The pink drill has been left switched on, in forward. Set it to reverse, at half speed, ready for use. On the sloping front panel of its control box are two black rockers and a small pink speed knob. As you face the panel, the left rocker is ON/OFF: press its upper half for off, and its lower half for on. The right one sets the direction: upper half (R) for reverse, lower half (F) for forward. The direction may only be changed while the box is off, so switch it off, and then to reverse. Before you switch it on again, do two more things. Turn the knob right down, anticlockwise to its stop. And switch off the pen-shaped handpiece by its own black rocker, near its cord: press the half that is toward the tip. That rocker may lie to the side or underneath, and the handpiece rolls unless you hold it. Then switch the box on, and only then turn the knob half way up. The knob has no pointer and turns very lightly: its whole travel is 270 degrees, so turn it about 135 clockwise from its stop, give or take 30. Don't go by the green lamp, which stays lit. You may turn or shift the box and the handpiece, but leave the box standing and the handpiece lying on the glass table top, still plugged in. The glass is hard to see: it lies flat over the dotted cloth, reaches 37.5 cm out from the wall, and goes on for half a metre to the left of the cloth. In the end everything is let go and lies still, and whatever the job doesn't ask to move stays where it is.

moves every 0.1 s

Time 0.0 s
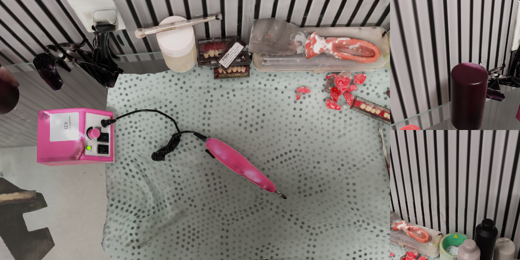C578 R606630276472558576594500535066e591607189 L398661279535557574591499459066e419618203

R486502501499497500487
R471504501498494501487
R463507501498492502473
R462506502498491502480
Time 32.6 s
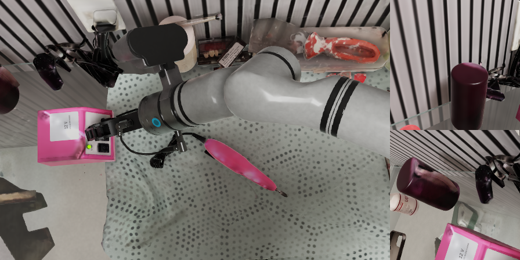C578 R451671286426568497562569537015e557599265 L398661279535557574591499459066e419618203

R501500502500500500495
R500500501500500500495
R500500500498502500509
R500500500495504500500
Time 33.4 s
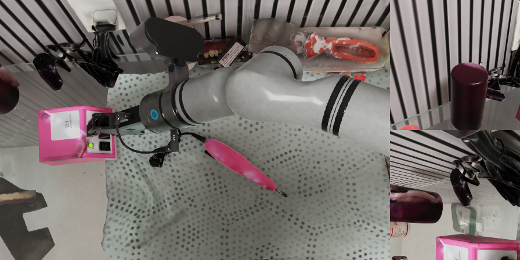C578 R451672287426568497568574501015e558599265 L398661279535557574591499459066e419618203

R499500499478520499500
R500499500476521499500
R500500500477521499500
R500500499477521499500
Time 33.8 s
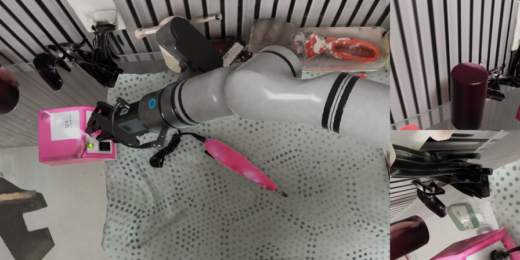C578 R451671286426568497561565454015e558597267 L398661279535557574591499459066e419618203

R500500499477520499500
R500500499477521499500
R500500499477521499500
R500500499477520499500
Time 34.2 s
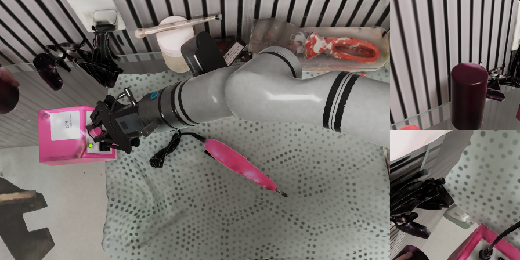C578 R451671286426567497541542419015e558596268 L398661279535557574591499459066e419618203

R500501499476521499500
R500501499477521499500
R500501499477520499500
R501501499477520499500
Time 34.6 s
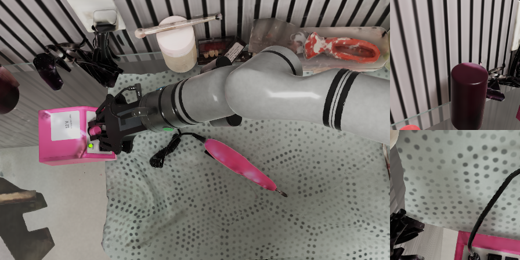C578 R451671287426567497511509401015e557595268 L398661279535557574591499459066e419618203

R501501499477521499500
R500501498477521499500
R500501498480518499500
R500501498483514499500
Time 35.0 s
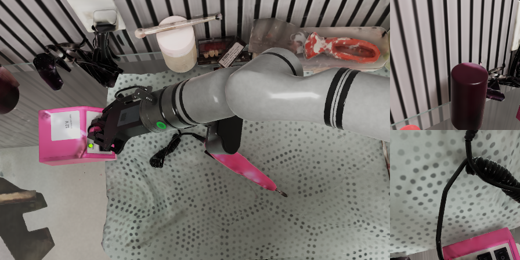C578 R451671287426567498482477404015e557593269 L398661279535557574591499459066e419618203

R500501498489509499500
R500501498493506499500
R500500498497502500500
R500500498
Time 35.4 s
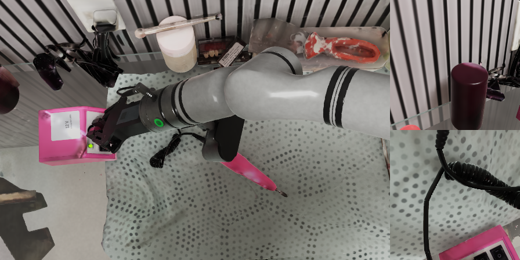C578 R451671287426567498475470408015e557592270 L398661279535557574591499459066e419618203

R500501498
R500501498
R500501498
R500501498
R500501498
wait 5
R500500499500500500514
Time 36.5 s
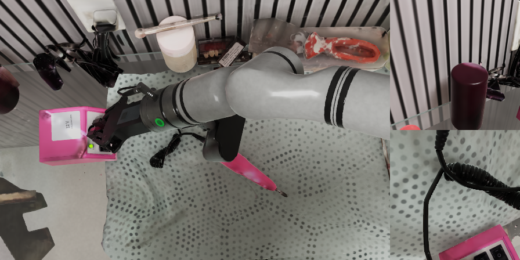C578 R451671287426567498475469408017e557593269 L398661279535557574591499459066e419618203

R500500499500500500508
hold
hold
hold
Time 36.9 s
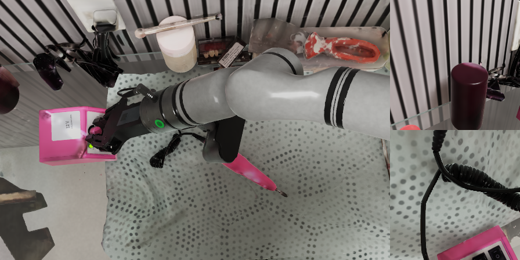C578 R451671286426567497475469408023e557593269 L398661279535557574591499459066e419618203

hold
hold
R505496500
R511491501
R519484505
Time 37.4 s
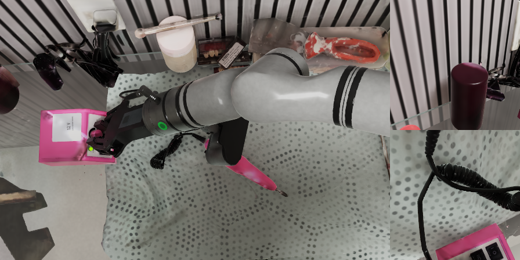C578 R452669285426567496476468408023e561590270 L398661279535557574591499459066e419618203

R524479507
R530470509501501499511
R535463509501501499511
R533461510502500499518
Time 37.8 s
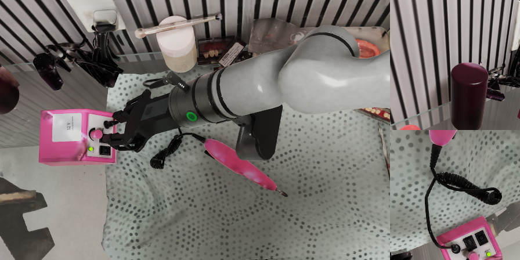C578 R461658285426567496476468409033e571582273 L398661279535557574591499459066e419618203

R530462509501501499512
R518477507501501499507
R508492506
R502499503
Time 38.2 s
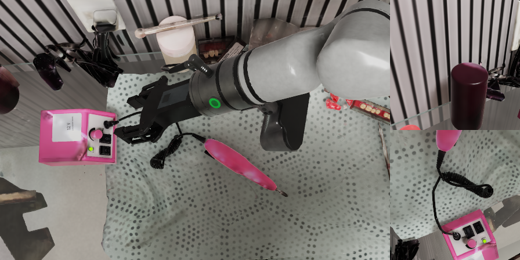C578 R468649286426567497475469408044e578574273 L398661279535557574591499459066e419618203

R502499502
R502499502
R502499502
R501500502
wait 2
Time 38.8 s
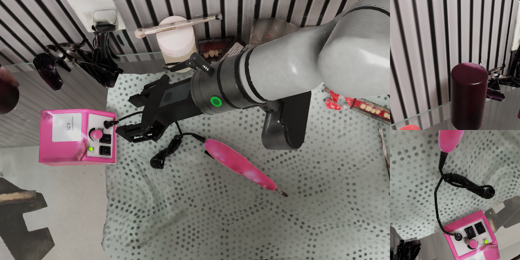C578 R469649287426568497475469408044e578574273 L398661279535557574591499459066e419618203

hold
hold
hold
hold
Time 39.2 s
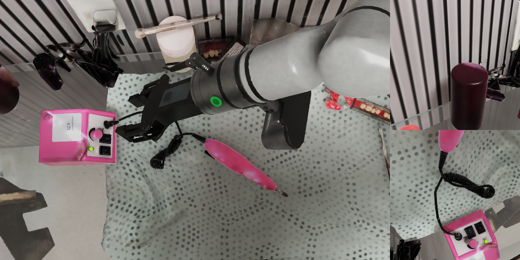C578 R469649287426567497475469408044e578574273 L398661279535557574591499459066e419618203

hold
hold
hold
hold
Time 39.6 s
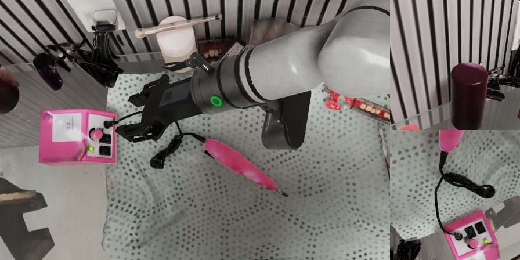C578 R469649287426568497475469408044e578574273 L398661279535557574591499459066e419618203

hold
hold
hold
hold
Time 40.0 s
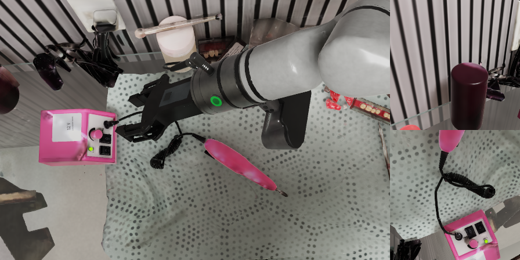C578 R469649287426568497475469408044e578574273 L398661279535557574591499459066e419618203

done
